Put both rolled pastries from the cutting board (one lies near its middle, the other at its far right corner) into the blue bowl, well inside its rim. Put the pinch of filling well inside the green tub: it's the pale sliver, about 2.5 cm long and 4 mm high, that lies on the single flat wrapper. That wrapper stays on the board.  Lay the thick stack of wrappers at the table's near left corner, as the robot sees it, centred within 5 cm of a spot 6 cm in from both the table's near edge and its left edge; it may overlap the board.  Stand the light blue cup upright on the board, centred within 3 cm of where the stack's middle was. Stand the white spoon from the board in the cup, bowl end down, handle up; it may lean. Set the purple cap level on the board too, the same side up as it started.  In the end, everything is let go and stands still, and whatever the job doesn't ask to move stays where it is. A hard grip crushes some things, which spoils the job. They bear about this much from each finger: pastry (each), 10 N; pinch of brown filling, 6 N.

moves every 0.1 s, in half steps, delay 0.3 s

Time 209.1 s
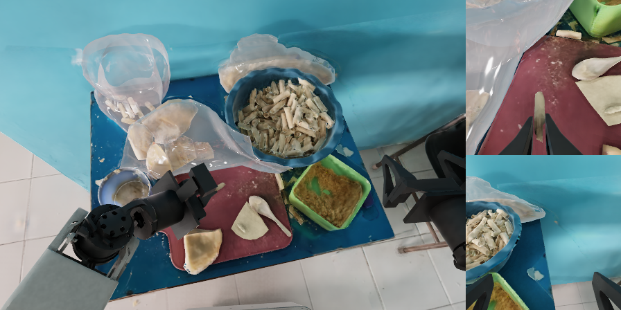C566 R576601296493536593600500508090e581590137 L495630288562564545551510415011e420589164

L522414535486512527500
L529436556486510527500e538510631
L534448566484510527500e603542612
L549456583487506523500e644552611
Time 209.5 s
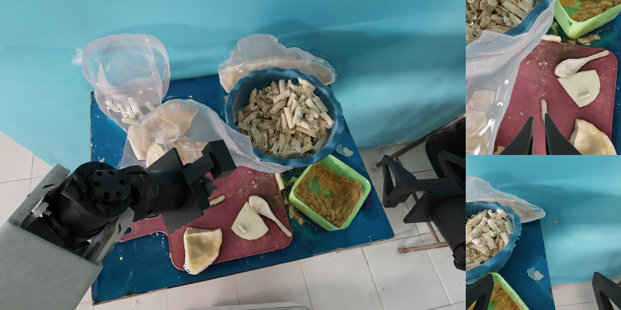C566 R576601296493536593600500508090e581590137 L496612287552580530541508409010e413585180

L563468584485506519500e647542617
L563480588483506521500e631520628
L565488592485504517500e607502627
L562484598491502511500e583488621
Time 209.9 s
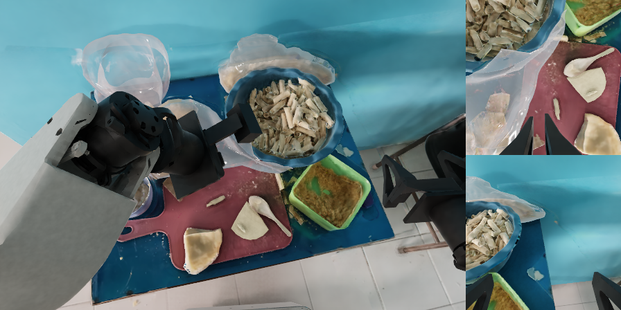C566 R576601296493536593600500508090e581590137 L500607296540589520535506406010e423588197

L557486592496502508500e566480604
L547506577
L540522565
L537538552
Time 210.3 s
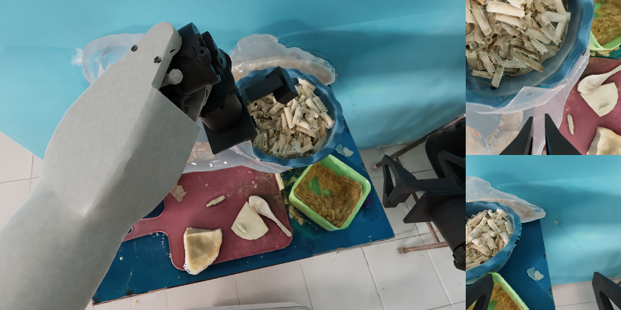C566 R576601296493536593600500508090e581590137 L510607311532594512532501405010e439589214

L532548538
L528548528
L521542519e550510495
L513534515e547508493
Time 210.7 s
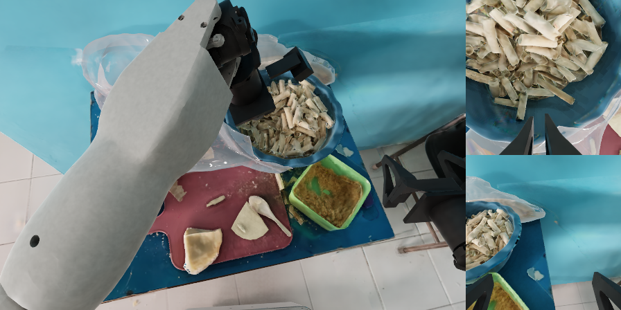C566 R576601296493536593600500508090e581590137 L517615321531594511532500405010e450588222

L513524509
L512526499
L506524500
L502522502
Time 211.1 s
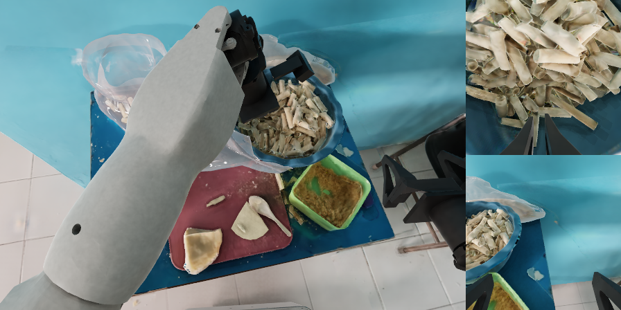C566 R576601296493536593600500508090e581590137 L519621325532594512533501405010e457589222

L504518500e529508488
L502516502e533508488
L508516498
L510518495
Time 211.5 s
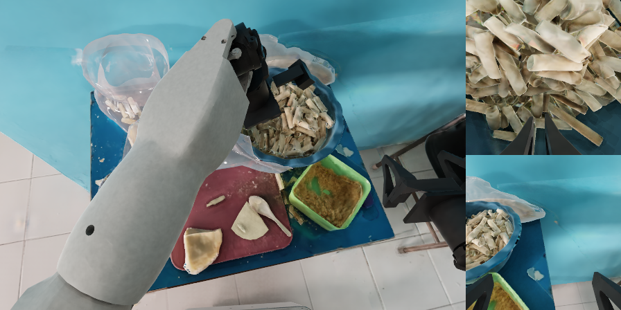C566 R576601296493536593600500508090e581590137 L519625326531594512532502405010e460590221

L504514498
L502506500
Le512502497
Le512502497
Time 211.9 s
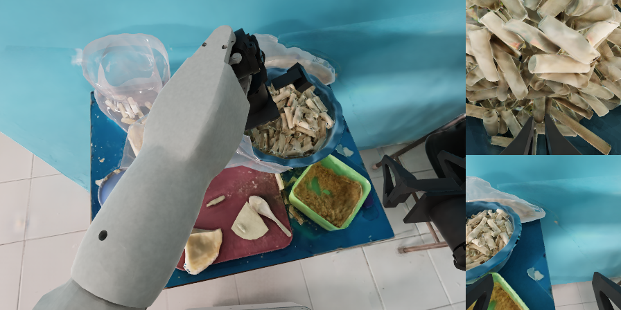C566 R576601296493536593600500508090e581590137 L520628326532594512532501405010e464591220

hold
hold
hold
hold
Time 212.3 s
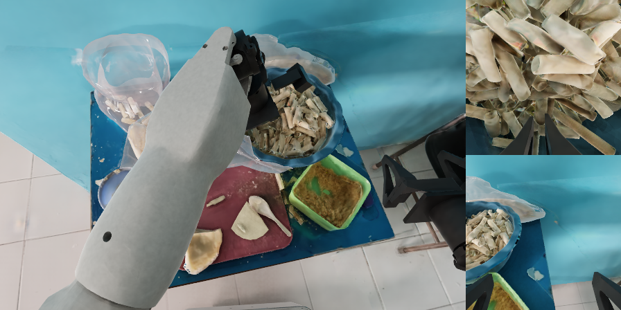C566 R576601296493536593600500508090e581590137 L520628326532594512533501406010e465591219

L496476498500500500524
L496450498500500500524
L483424489502500500514
L469412480
L454440465
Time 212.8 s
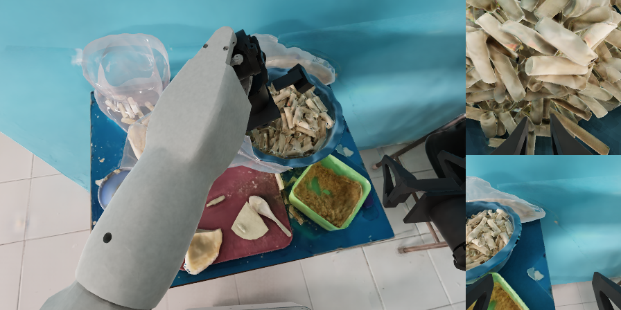C566 R576601296493536593600500508090e581590137 L522625324533594510532499405032e463591219

L449474453
L452494439
L454510429e464520436
L454508431e466518434
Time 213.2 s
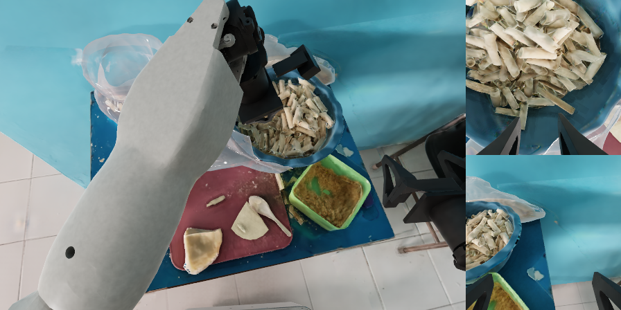C566 R576601296493536593600500508090e581590137 L516610319533593514532502405033e456592216

L456502435
L458504433502496498500
L454506435506492496500
L456510431508492496500
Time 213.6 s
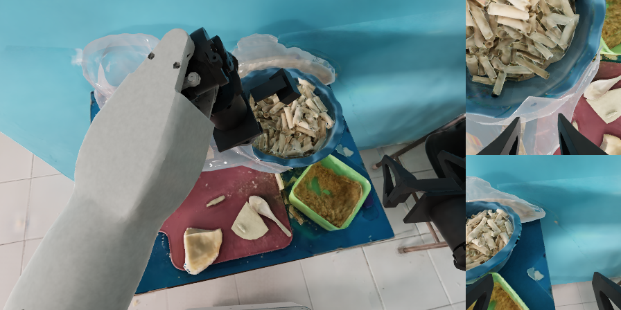C566 R576601296493536593600500508090e581590137 L508611305533594512532501405033e449595204

L464526432506492494500
L466540436506492494500
L467546442506492494500
L483558455506492494500e550510399
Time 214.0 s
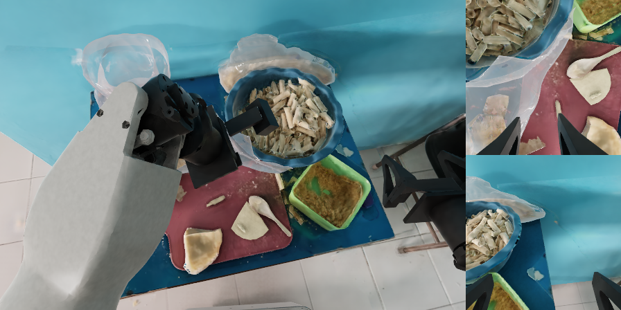C566 R576601296493536593600500508090e581590137 L500612294535591520537506407033e444597188

L494562474506492494500e567508420
L509554485504492492500
L511544485502496494500
L498528492
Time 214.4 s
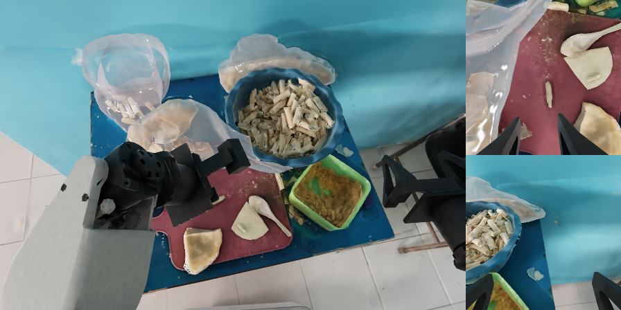C566 R576601296493536593600500508090e581590137 L493622287535589528543511411033e448598170

L494522500502496498500e535500480
L496522502e539502482
L502520502502496498500
L512520495502498498500
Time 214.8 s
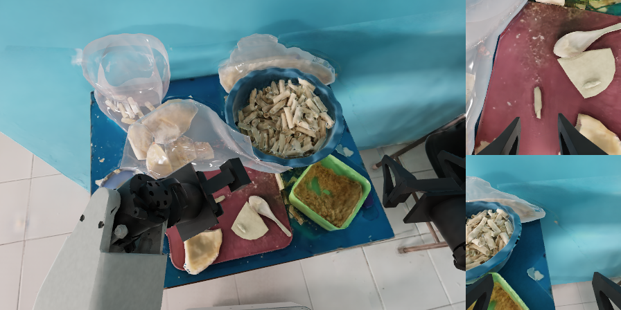C566 R576601296493536593600500508090e581590137 L494629285538588530544511411033e456599163

L502516498
L500516498502498498500
L498516500
L498512500
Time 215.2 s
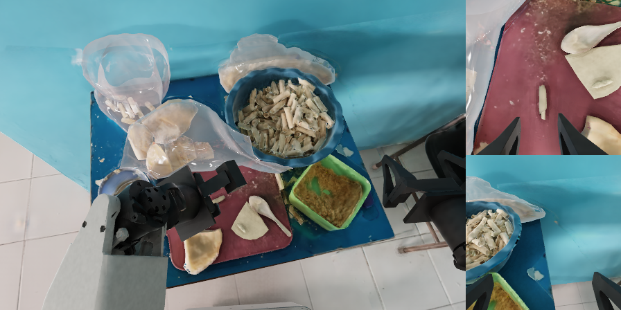C566 R576601296493536593600500508090e581590137 L494632285537587533547513412033e460599161

L500506500
hold
hold
hold
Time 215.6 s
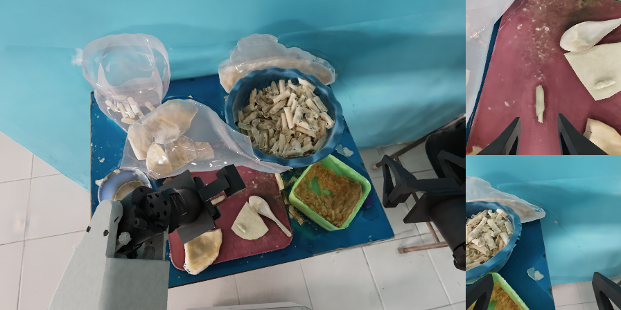C566 R576601296493536593600500508090e581590137 L494634285538586533547513413033e461599160

L502506504
L504510504
L506510504
L508508504500498498500
L508510506
L508510504
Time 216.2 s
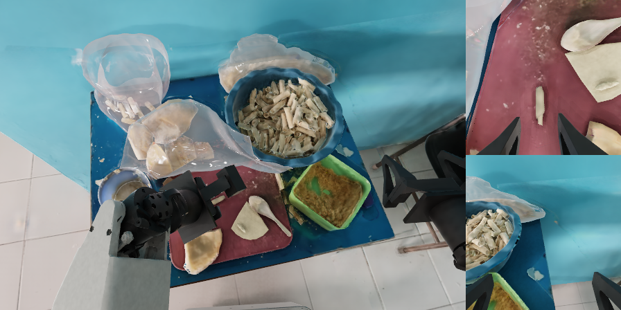C566 R576601296493536593600500508090e581590137 L494636285538586533547513413033e462599160

L506510506
L506510506
L506508506
L506508508
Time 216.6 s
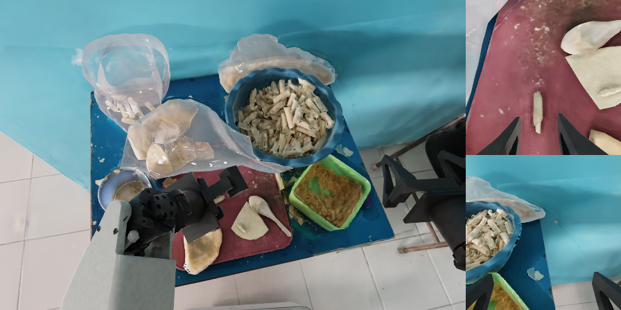C566 R576601296493536593600500508090e581590137 L496639286538586533548512413033e464599160

L508508508
L508508506
L508506506
L508508506
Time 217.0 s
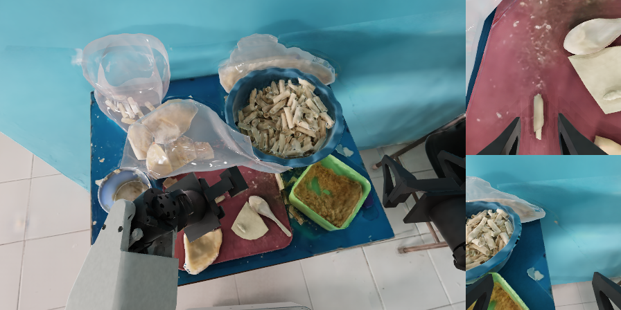C566 R576601296493536593600500508090e581590137 L496641286538586533549512413033e464599160

L506508506
L506506504502498500500
L502504504
L502506500
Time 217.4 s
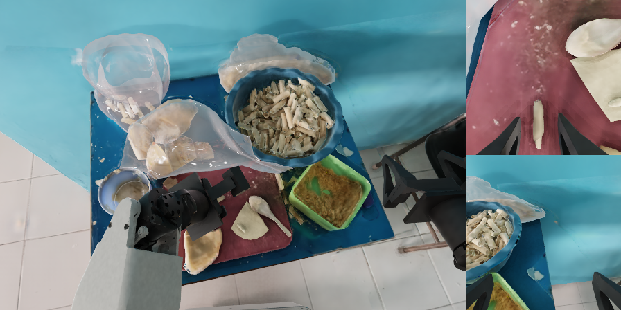C566 R576601296493536593600500508090e581590137 L497643287538586533549512413033e465599161

L498506500
L498506500
L498508500
L498510498e490500501
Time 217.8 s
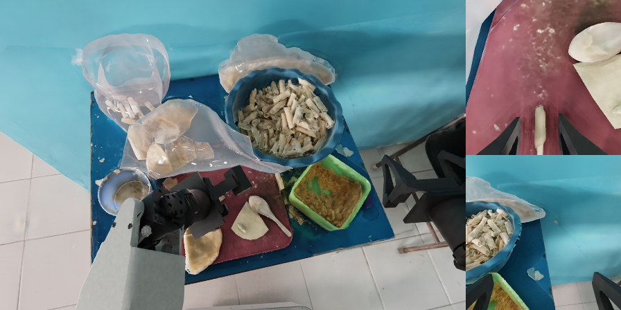C566 R576601296493536593600500508090e581590137 L498643288538586535549513414033e466599161

L500500500
L500500500500500500500
hold
hold
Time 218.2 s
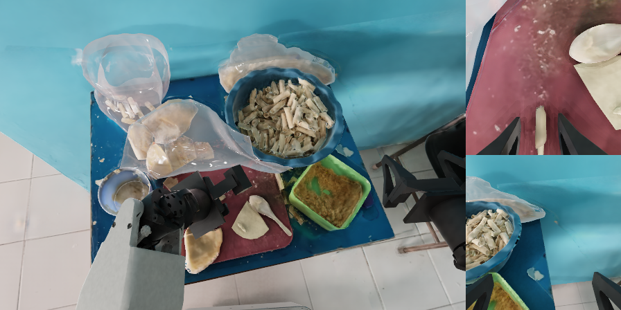C566 R576601296493536593600500508090e581590137 L498643288538585536550513414033e466599161

L500502500500500500477
L500502500500500500477
L500500500500500500488
hold
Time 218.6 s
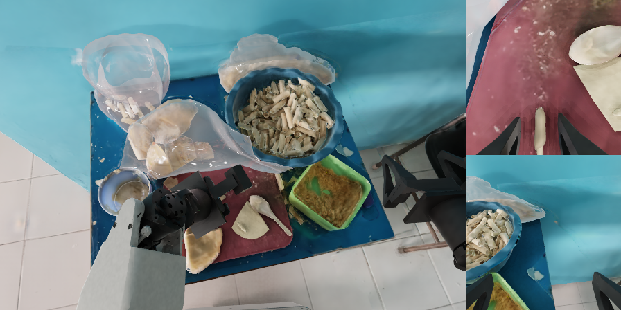C566 R576601296493536593600500508090e581590137 L498643288539585536550513414023e466599161

hold
hold
L496480496
L492460494
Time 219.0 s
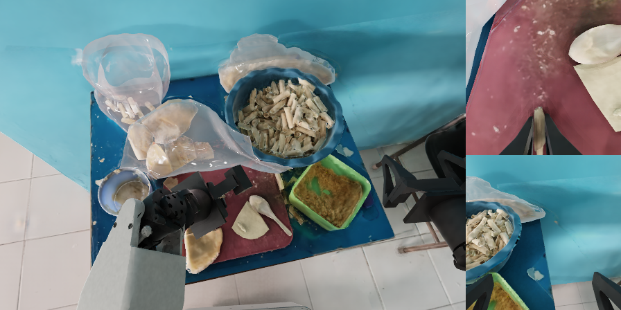C566 R576601296493536593600500508090e581590137 L498643288539585536550513414011e465599161

L489448491
L483448491
L487470491
L492492496
L496504498
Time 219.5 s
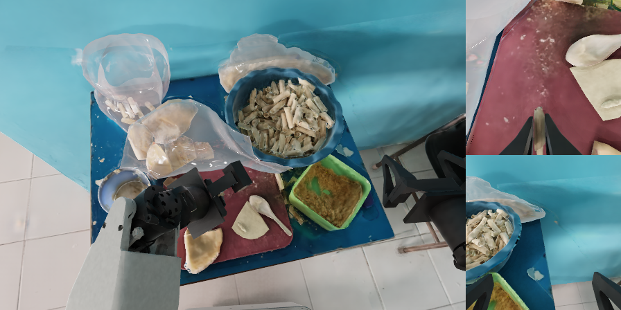C566 R576601296493536593600500508090e581590137 L497634287539585536550513414011e464599160

L496504498
L496504498
L496502498
L498502498
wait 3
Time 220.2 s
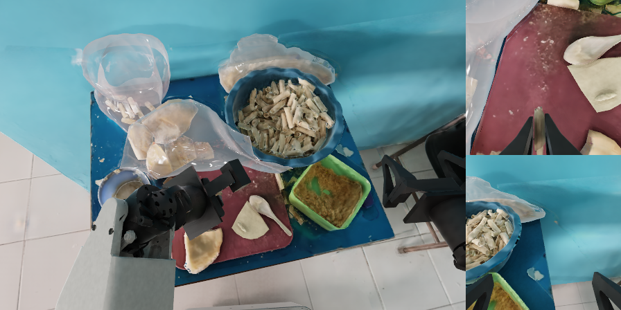C566 R576601296493536593600500508090e581590137 L497633287539585536550514414011e462599160

L498474492
L499450482
L507414484
L515394489
L529416520e522506541
L533444554e544510565
L540462571
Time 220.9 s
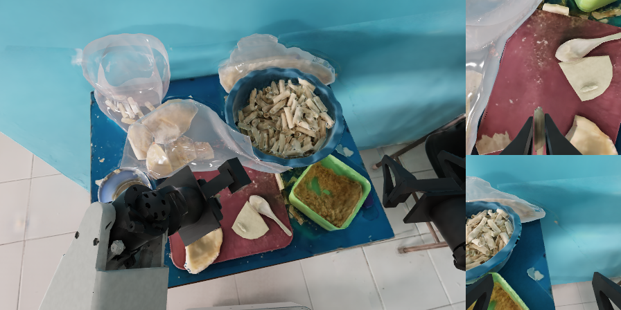C566 R576601296493536593600500508090e581590137 L497620282538586534550511414011e462599161

L548470571500504498500
L542484573496506502500
L533492578496506504500e533498592
L523490555e534496560
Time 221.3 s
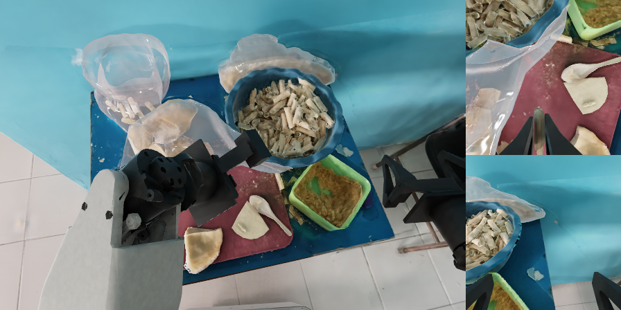C566 R576601296493536593600500508090e581590137 L504613291539586534549512414011e466600172

L533486552498506500500
L539490556494508502500
L538496570494508506500
L523486557500504504500
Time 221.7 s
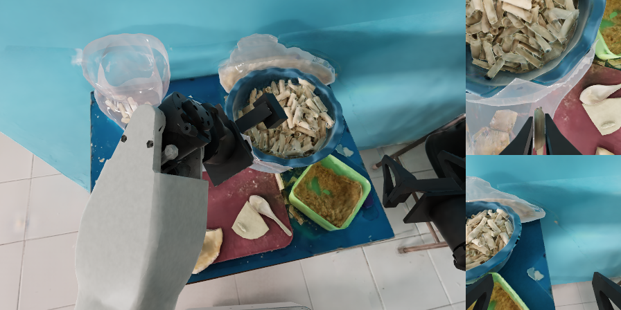C566 R576601296493536593600500508090e581590137 L509612302538588529546510412011e469600187

L527488554498506504500
L537498556494510504500
L542506567492510506500
L527490554498506502500
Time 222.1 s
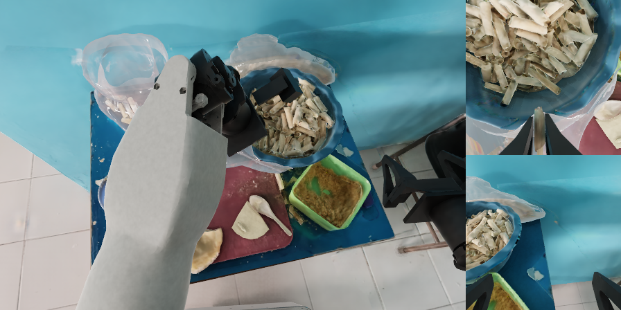C566 R576601296493536593600500508090e581590137 L513612313535590524542508410011e471597201

L520508539498506502500
L519536525496506504500e494488534
L517550519492506504500e492488532
L513534517494508504500
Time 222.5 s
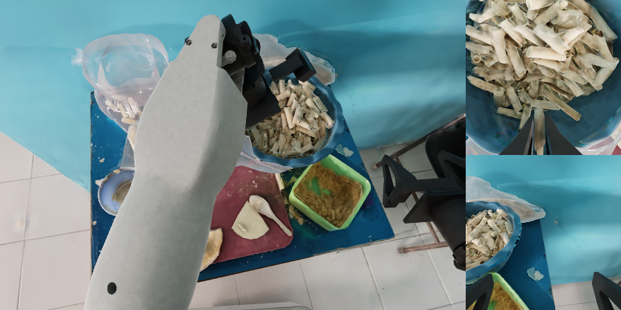C566 R576601296493536593600500508090e581590137 L518614323534592519537505407011e473594212

L497512520
L499506514
L504512506
L504518502500502500500e490498505
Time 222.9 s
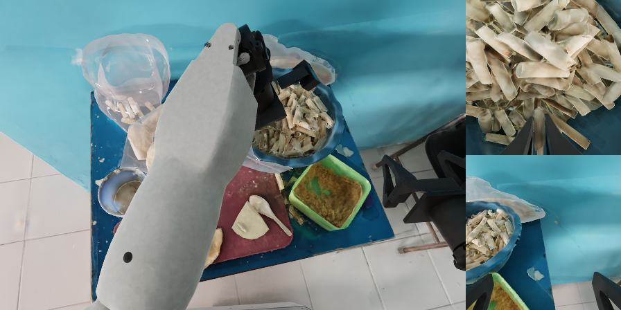C566 R576601296493536593600500508090e581590137 L522623325533594511533500406011e473592216

L504516502e486498507
L502514502
L496510508500500502500
L500508506
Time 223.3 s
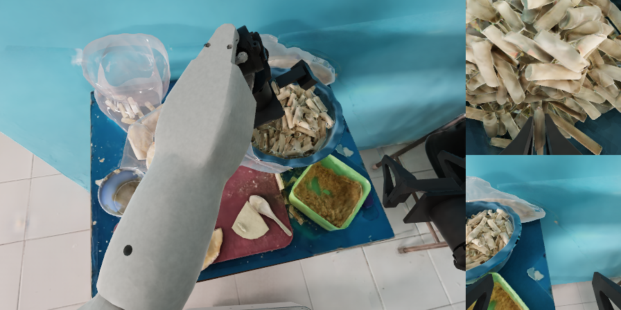C566 R576601296493536593600500508090e581590137 L523627324534594511531500405011e473592217

L502506504
L504502504
L504498502
L504496504
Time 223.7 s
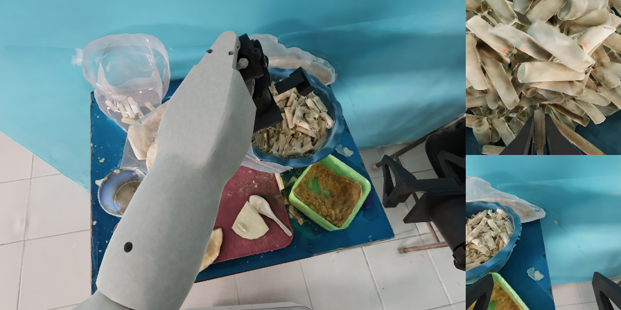C566 R576601296493536593600500508090e581590137 L522629325532594510532499405011e472592217

L504496502
L504496502
L504496502
L504496502
L502498502
hold
L500498502500500500512
L500496502500500500512
L500498500500500500507
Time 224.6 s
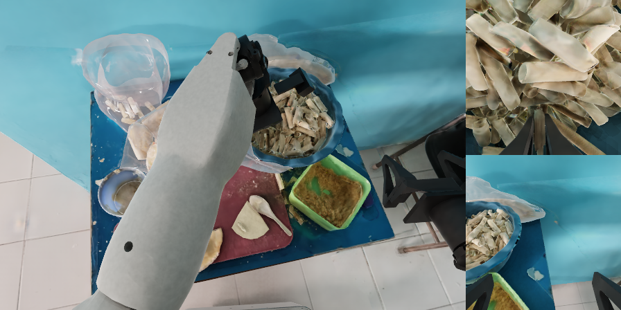C566 R576601296493536593600500508090e581590137 L522629325532594511532500405011e472592217

hold
hold
hold
R492504498494494500460 L498476498
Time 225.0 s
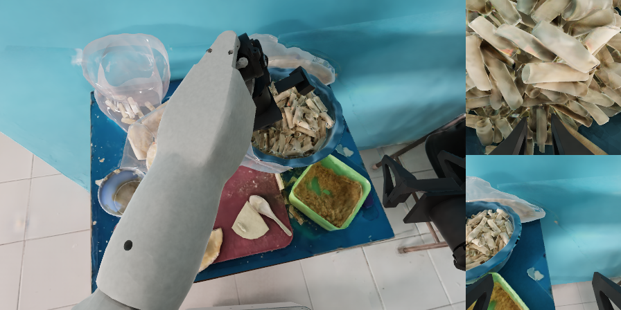C566 R576601296493536593600500508090e581590137 L522629326532594511532500405021e472592217

R484508493488486499460 L496452498
R482510493484480495460 L486432495
R480506493484480495474 L474426494
R480504495484482495490 L470436492
R478506495484482495500 L457456479
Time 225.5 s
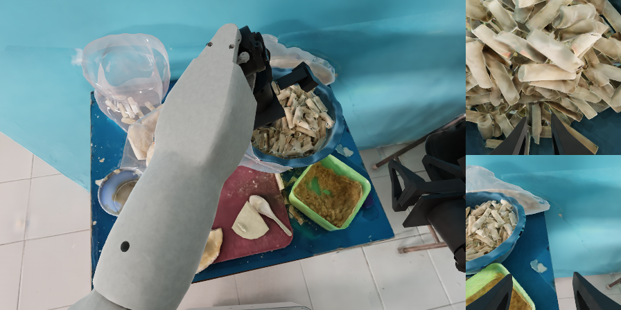C566 R574604294487543589599499515039e585590138 L522622324533594510532499405021e470592218

R478506495484480495500 L448470465
R480506495486480495500 L438476458
R480506495486480493500 L435488452e430508464
R478508495484480493500 L435490452e428506464
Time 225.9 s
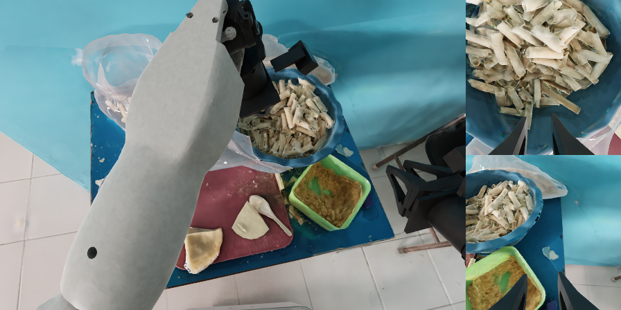C566 R570606293477554581596499528028e594590141 L515609321533594512531501405021e462592217

R480506495484480493500 L433486452
R482506497487480491500 L437492452
R480508495487480491500 L439496450
R480508495487480491500 L435500450
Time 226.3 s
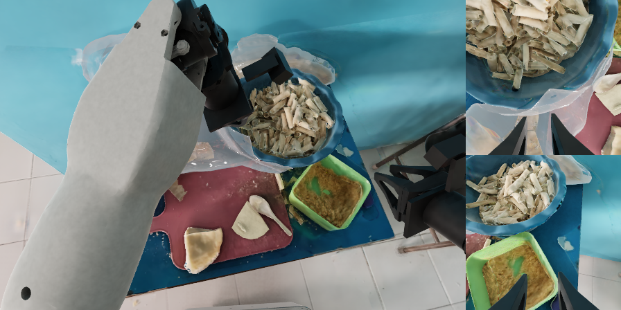C566 R565608291469564571591499541028e604590147 L503606312532594512532501405021e450593211

R484508497487482489500e598474564 L433502450500496500500
R484508497487482487500e672432603 L433504452500494498500
R486512493485478485500e695408628 L441506446500494498500e440494438
R487518489481474481500e699392652 L443508444500494496500e436490434
